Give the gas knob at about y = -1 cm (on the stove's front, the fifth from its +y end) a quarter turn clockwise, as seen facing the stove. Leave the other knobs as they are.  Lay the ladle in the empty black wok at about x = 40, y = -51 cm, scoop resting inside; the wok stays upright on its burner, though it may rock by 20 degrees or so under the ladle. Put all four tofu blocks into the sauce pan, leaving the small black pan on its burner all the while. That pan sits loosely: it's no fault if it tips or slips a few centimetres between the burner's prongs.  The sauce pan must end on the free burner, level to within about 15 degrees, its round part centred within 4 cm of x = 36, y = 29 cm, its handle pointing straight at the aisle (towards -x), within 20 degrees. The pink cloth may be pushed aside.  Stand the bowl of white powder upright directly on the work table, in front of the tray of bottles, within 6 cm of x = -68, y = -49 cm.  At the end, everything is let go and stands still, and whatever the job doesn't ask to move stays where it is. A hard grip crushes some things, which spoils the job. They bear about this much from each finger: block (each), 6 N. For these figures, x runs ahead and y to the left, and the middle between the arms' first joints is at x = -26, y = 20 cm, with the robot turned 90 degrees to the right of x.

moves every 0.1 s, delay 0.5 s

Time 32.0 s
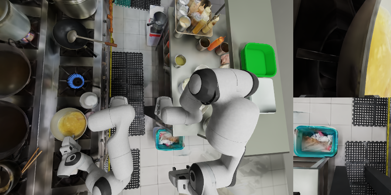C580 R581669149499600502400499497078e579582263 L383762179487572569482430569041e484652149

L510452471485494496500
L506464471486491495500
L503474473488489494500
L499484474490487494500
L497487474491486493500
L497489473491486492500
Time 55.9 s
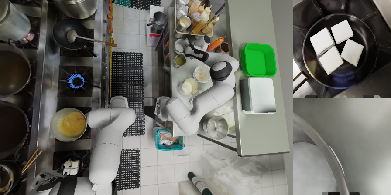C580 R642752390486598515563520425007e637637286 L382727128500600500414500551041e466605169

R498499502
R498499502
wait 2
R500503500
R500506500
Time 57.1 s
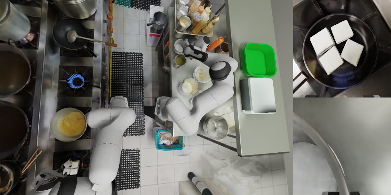C580 R641753390486598516563521425007e637638286 L382727128500600500414500551041e466605169

R500500500
R500500500
hold
hold
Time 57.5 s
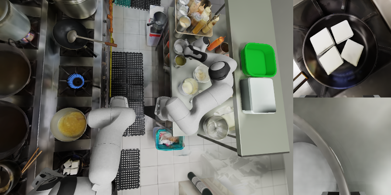C580 R641755391486598516563522425007e637639287 L382727128500600500414500551041e466605169

hold
hold
R500501499500500500533
R500501499500500500533
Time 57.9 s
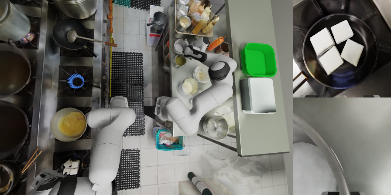C580 R642755391486598516563522425007e637640287 L382727128500600500414500551041e466605169

R500501499500500500529
R500499501501500500507
hold
hold
hold
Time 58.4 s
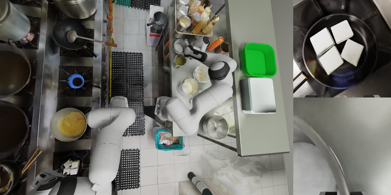C580 R642755391486598516563521425033e637640287 L382727128500600500414500551041e466605169

R502487497
R504473495
R505459492
R505456491
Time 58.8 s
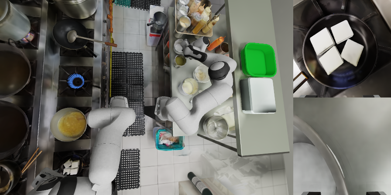C580 R642755391486598516563522425040e637639287 L382727128500600500414500551041e466605169

R504463492
R504468493
R501484496
R499495499
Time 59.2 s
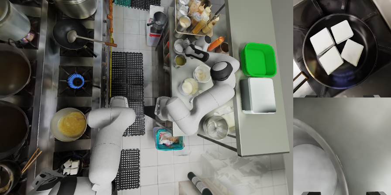C580 R643748390486598517563522425040e637635285 L382727128500600500414500551041e466605169

R499503500
R500502501
hold
hold
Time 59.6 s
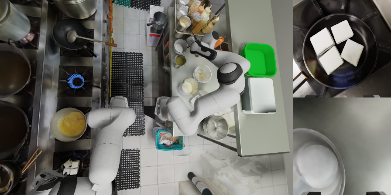C580 R645732387486598517563522425040e637624279 L382727128500600500414500551041e466605169

hold
L497505499500493500528
L494510499500487500528
L490516498500484500516
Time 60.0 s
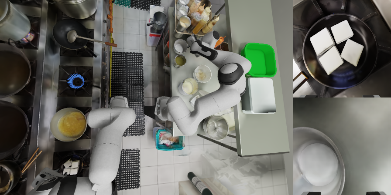C580 R645733387486598516563522425040e637624278 L382727128500600500414500551041e466605169

L489517498500482500500
L490517497499481500500
L490516497499481500500
L490517498500481500500
L490517497500481500500
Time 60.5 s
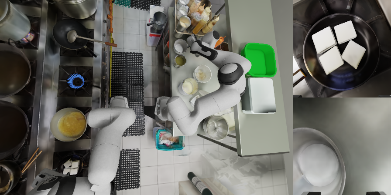C580 R645733387486598517563522425040e637624278 L381729128500600500408500539071e465606168

L491517497500482500500
L490517497500482500500
L489516498500481500500
L490516497499482500500e480510502
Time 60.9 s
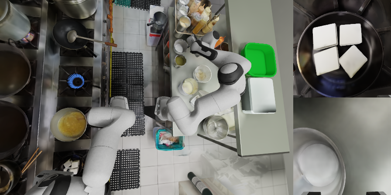C580 R645733387486598517563522425040e637624278 L378736127500600500401500512069e459610166

L494510498499489499500e485505503
L494509499500491499500
L494508498500489500500
L495511497500490500500
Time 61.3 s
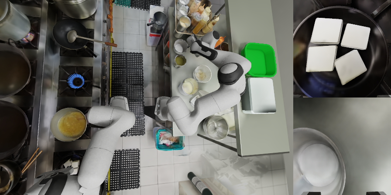C580 R645733387486598517563522425040e637624278 L374742126500600501401500484069e454614165

L495509499500493500500
L495506499500493500500
L496506498500492500500
L496508498500492500500
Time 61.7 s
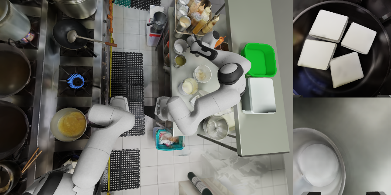C580 R645733387486598517563522425040e637624278 L372746126500600500406500466069e449617165

L495508499499494500500
L497504499499497500500
L498502500
hold
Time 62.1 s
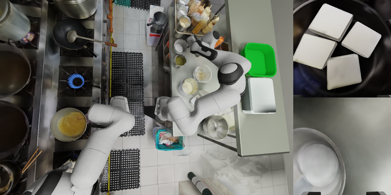C580 R645733387486598517563522425040e637624278 L370749126500600500411501455069e446619165

hold
L501512498
L502522497
L501520497
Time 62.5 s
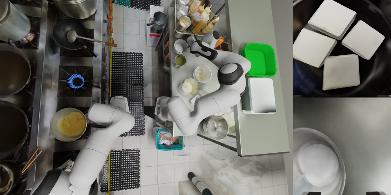C580 R645733387486598517563522425040e637624278 L369751126500600500414500449069e444621165

L499516498
L499511498
L500515499
L499516499
L499508498
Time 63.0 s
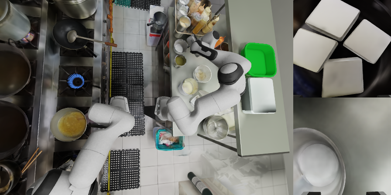C580 R645733387486598517563522425040e637624278 L370756125500600500414500449069e444624164

L499505499
L499506500
L500509499
L499509499
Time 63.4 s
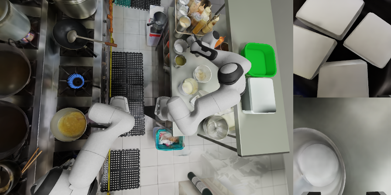C580 R645733387486598517563522425040e637624278 L370762125500600500414500449069e442628162

L499508499
L499505500
L499503499
hold
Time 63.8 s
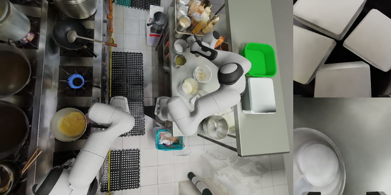C580 R645733387486598517563522425040e637624278 L370764125500600500414500449069e441630162

hold
hold
hold
L500501500500501500482
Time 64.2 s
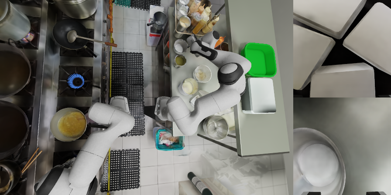C580 R645733387486598517563522425040e637624278 L370767125500600500414500449069e441632162

L499501500500501500482
L500501500500500500494
hold
hold
hold
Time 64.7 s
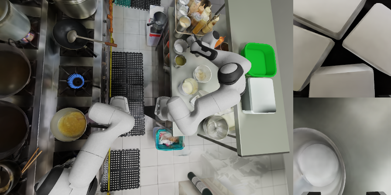C580 R645733387486598517563522425040e637624278 L370767124500600500414500449063e441633162

hold
L500489500
L500478500
L500461501
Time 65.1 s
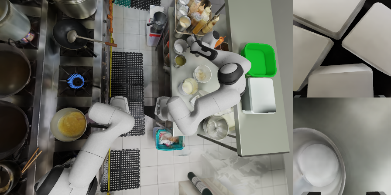C580 R645733387486598517563522425040e637624278 L370767124500600500414500449050e441632162

L502453501
L503454502
L503458502
L502477503
L502492502
L501503502
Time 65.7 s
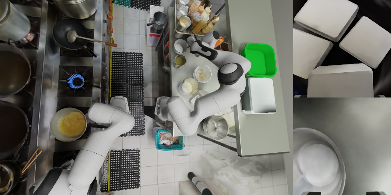C580 R645733387486598517563522425040e637624278 L369757124500600499414500449050e443626163

hold
L500498499
L501498500
hold
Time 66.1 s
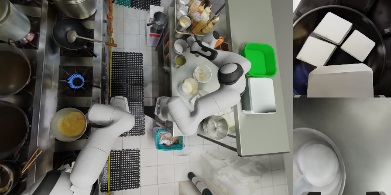C580 R645733387486598517563522425040e637624278 L370743124500600499414500449050e447616167

hold
hold
hold
hold
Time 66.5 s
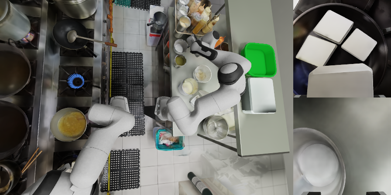C580 R645733387486598517563522425040e637624278 L370744124500600500414500449050e447616166

L500500512500503500500
L501500525500505500500
L501500534500506500500
L502499533499506500500
L501499531499507500500
L501500533499507501500
L501500533500506501500
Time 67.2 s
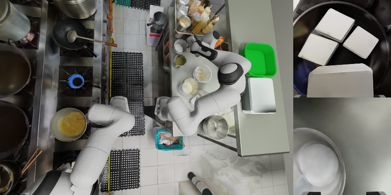C580 R645733387486598517563522425040e637624278 L370744127500600500412501452050e447615167

L502500532500506500500
L502500531499506500500
L500500532499506500500
L501500534499506501500
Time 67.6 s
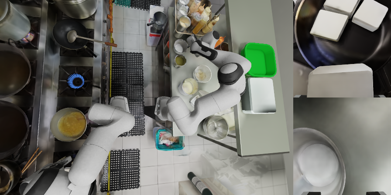C580 R645733387486598517563522425040e637624278 L371744141501600500408501461050e446611171

L501500532500506500500e490491515
L502499532499506501500e490491516
L501500532499507500500
L501500532499506500500
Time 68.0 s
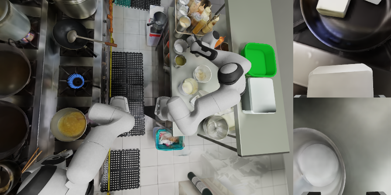C580 R645733387486598517563522425040e637624278 L371744155501600501404501470050e445607175

L501501531500506500500
L500500532500506501500
L501500533500506501500
L501504531499506501500
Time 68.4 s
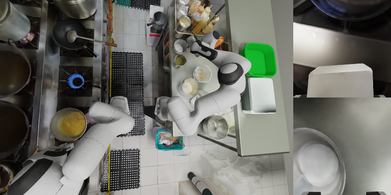C580 R645733387486598517563522425040e637624278 L372743171500600500402500482050e441603180

L501509530499506500500
L500519524500505500500
L499526518500503500500
L499520506e481513503
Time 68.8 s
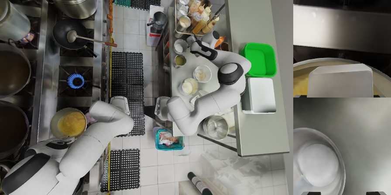C580 R645733387486598517563522425040e637624278 L372744183501600501401501490050e439602184

L499518502e483512504
L498516500
L499521501
L498516501
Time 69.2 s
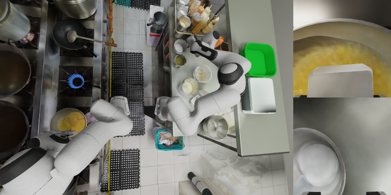C580 R645733387486598517563522425040e637624278 L373748195501600500400501498050e434603188

L498511499
L498508499
L499511500
L498510500
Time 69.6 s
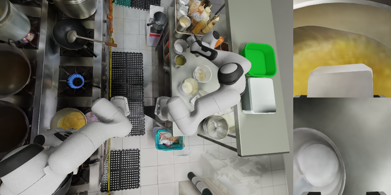C580 R645733387486598517563522425040e637624278 L374756196501600500400501499050e427608188

L499508500
L499508500
L499509501
L498507500
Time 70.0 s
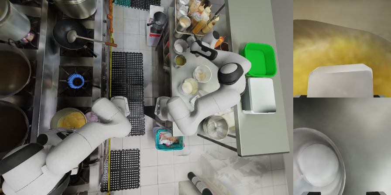C580 R645733387486598517563522425040e637624278 L373760196501600500400501499050e424612188

L498503499
L499501499
hold
hold
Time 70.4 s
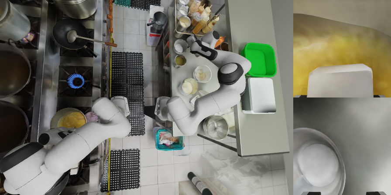C580 R645733387486598517563522425040e637624278 L374763196501600500400501499050e422614188

L500501500500501501508
L500501500500501501508
L500501501500500500505
hold
hold
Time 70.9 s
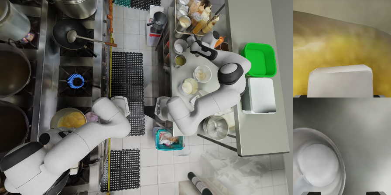C580 R645733387486598517563522425040e637624278 L373764196501600500400501499050e421616188

hold
L500483496
L500466492
L502452482500504500500
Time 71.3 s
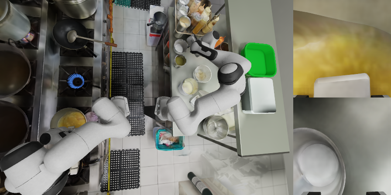C580 R645733387486598517563522425040e637624278 L373765196500600500400500499058e421616188

L504453477500508500500
L503474473501512499500
L501491471501515499500
L499501470501517500500
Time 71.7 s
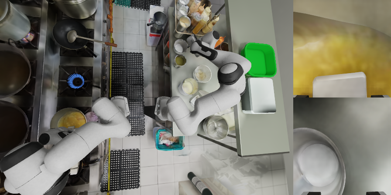C580 R645733387486598517563522425040e637624278 L372761196500600500400500499058e423614187

L498501468501518500500
L500500467500518500500
L500500468500518500500
L500501469501518500500
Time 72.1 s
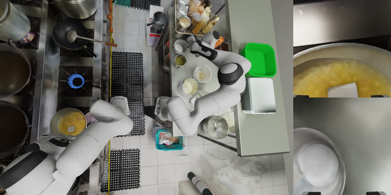C580 R645733387486598517563522425040e637624278 L373746185500600499401500513058e437603184

L500501468501517499500
L499501467500517500500e509509488
L499502468500518500500e507509489
L500503469500518500500
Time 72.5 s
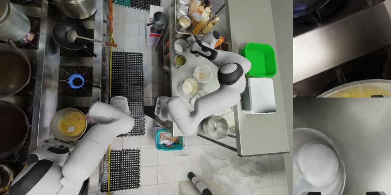C580 R645733387486598517563522425040e637624278 L373747172500600499408500539058e442606177

L501503468501518499500
L501503467501518500500
L500502467501517500500
L499502468500517500500
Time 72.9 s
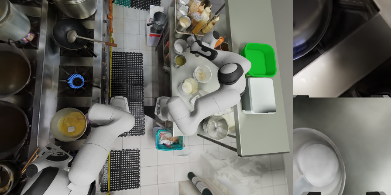C580 R645733387486598517563522425040e637624278 L372747158500600499421500562058e447610171

L500502468500518500500
L500502468500518500500
L501502467501518500500
L500502467501518500500
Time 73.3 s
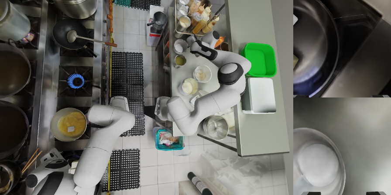C580 R645733387486598517563522425040e637624278 L373748144500600500441500581058e450615166

L499502469500517500500e503514492
L499502481500510500500e499508497
L499501485500508500500
L500501485500510499500
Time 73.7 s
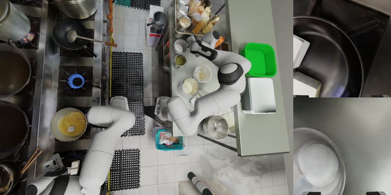C580 R645733387486598517563522425040e637624278 L373749131500600500464500593058e454621161

L500501480500510499500
L500501486501507500500
L499500491501505501500
L500500492500505500500
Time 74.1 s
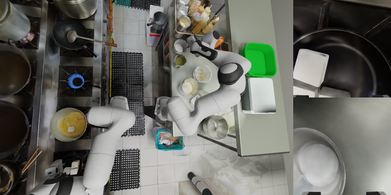C580 R645733387486598517563522425040e637624278 L373750120499600500484500599058e456626158

L501500491500505500500
L500500492500504500500
L500500493500504500500
L500500493500504500500
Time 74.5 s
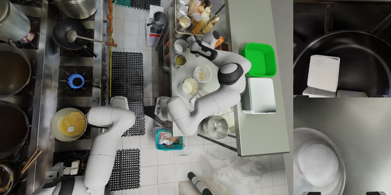C580 R645733387486598517563522425040e637624278 L373751114500600500496500600058e456629157

L500500494500503500500
L500500497
hold
hold
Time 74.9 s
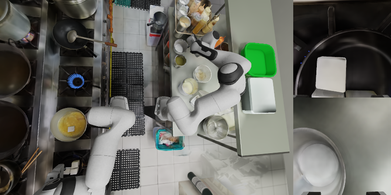C580 R645733387486598517563522425040e637624278 L373751111500600500503500600058e456631156

hold
hold
hold
hold
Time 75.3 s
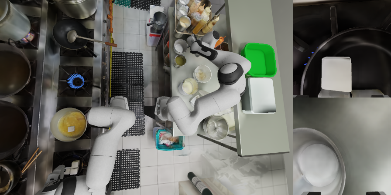C580 R645733387486598517563522425040e637624278 L373751109500600500506500600058e456632155

hold
L499510500
L498520499
L497519499
L496516498
L497510498
L498513498
L498514499
L499507498
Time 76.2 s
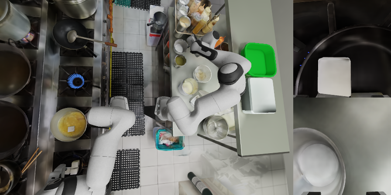C580 R645733387486598517563522425040e637624278 L373756109500600500506500600058e456635155

L499504499
L499505499
L499508499
L499509499
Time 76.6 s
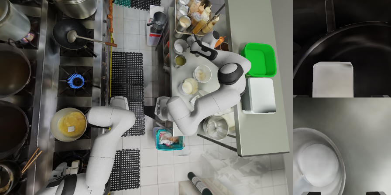C580 R645733387486598517563522425040e637624278 L372761109500600500506500600058e454639154

L499509499
L499505499
L499502498
hold
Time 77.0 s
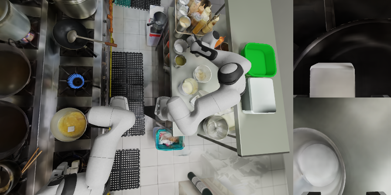C580 R645733387486598517563522425040e637624278 L372763109500600500506500600058e453641154

hold
hold
L499500500500500500482
L500499500500500500482
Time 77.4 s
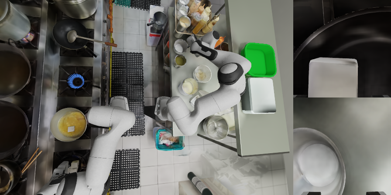C580 R645733387486598517563522425040e637624278 L372766109500600500506500600058e453643154

L500500500500500500493
L500500500500500500509
hold
hold
